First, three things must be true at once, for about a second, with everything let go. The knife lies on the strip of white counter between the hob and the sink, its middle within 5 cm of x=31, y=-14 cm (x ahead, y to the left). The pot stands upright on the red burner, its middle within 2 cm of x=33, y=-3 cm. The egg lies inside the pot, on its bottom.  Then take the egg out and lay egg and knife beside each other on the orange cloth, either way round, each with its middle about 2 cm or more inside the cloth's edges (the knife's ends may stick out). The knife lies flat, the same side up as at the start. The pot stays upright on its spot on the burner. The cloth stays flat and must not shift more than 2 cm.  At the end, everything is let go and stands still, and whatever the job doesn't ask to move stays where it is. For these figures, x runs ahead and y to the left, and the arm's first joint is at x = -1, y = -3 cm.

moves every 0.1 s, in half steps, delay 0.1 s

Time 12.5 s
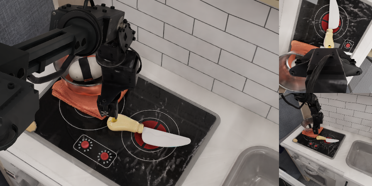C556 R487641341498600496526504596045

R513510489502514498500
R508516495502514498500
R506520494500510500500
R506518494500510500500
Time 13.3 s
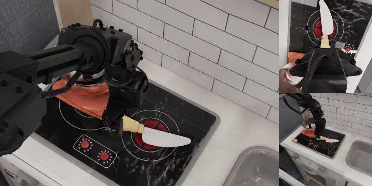C556 R489645340499600500538500592045

R506512496498506500500
R506506496
R506502498
R506500498
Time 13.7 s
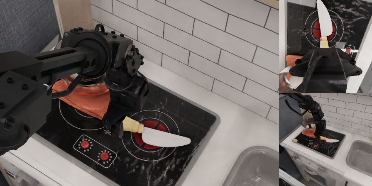C556 R489647339499600499540501592045

R506500498
hold
hold
hold
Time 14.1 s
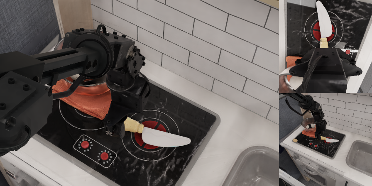C556 R490647339499600499541501591045

hold
R500512500
R500522500502502500500
R500528498
R500528496
R498520498
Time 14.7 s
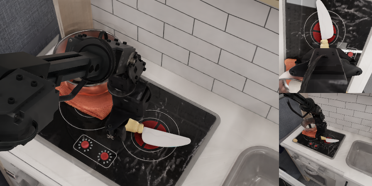C556 R490651340500600500542500591045

R498516498
R498508498498500502460
R498502500500500502460
R498504498500500500468
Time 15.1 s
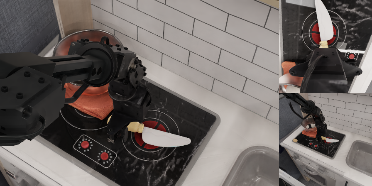C556 R490652339499600500542501591031

R498504500500500500471
R498502500500500502471
R498504500500500500471
R500496500
R500486502
R500472504
R500460504
R500454506
R503450508
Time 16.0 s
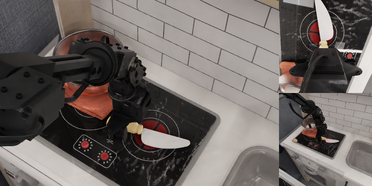C556 R490650339498600497542503591029

R503460508
R500476506
R500486504
R498486502
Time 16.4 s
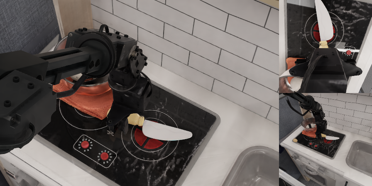C556 R490647339499600498542502591029

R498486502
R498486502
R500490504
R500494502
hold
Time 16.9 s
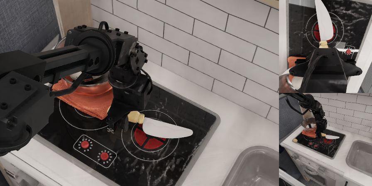C556 R491646340499600498542502591029

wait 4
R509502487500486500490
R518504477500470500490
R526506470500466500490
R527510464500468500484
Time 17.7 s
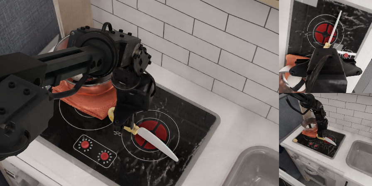C556 R493645337499600497525503597000

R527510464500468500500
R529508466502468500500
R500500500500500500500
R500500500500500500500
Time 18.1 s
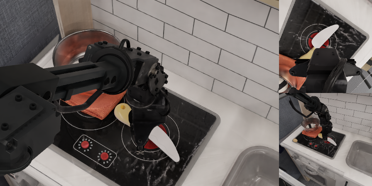C556 R497646331499600497511503599000

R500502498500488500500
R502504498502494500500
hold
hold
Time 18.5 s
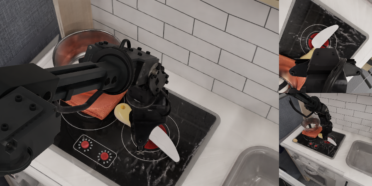C556 R496646331499600497506503600000

R502500502494514500520
R506500504490528501520
R508504505488532503535
R508504503486532503522
R508508503484532503528
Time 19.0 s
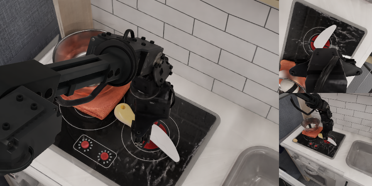C556 R498644333497600493528507596038

R508512503484532503518
R508514503486532505510
R508516501486532507500
R506518504487534509500
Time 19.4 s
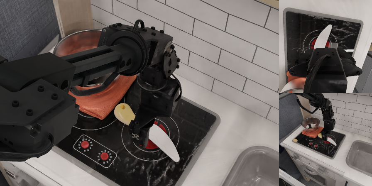C556 R499645335492599486548516586055

R508520503489536509500
R506516500492522507500
R506516500492520507500
R506518502490528507500
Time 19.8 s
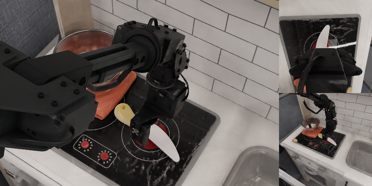C556 R501646335486597482561523576055

R506518500492524507500
R504514496494510504500
R500508496496504504500
R498508498
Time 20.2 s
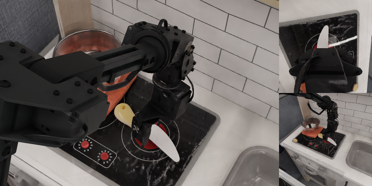C556 R502648336482597481567526569055

R500508498
R500506498
hold
hold
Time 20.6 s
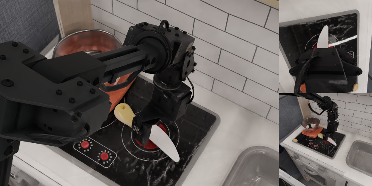C556 R502648336481596481568527569055

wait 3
R494502504506500496500
R491504509509498491500
R490502507507498491500
R490502507509496489500
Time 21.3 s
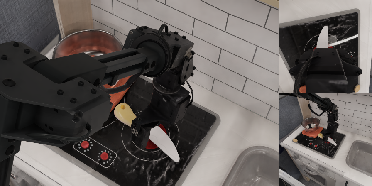C556 R501650335481597482569526567055

R489506509513494487500
R488500507509494491500
R490502505506494496500
R494506502
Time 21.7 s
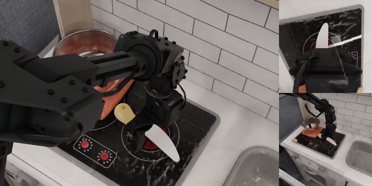C556 R500651336485598487570520569055

R496508502
R496510502
R496512500
R496512500
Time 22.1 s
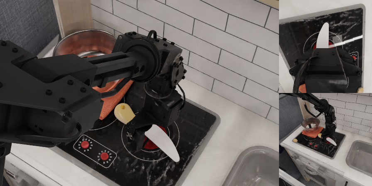C556 R500651336487598488570518569055

R496512500
R496514500
R496516500
R500500500500500500500
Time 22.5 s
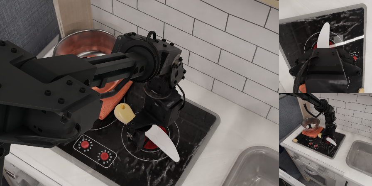C556 R500651337488599489570516569055

hold
R498504498
R498504500
R494504496
R489506491
R487504489
R485504485
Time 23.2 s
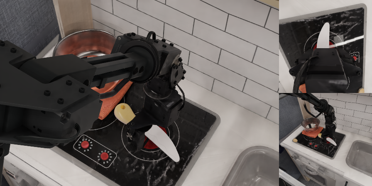C556 R500651336488599489570516569055

R485500487491500509500
R487496489483500515500
R487492493479502520500
R492492497479502520500
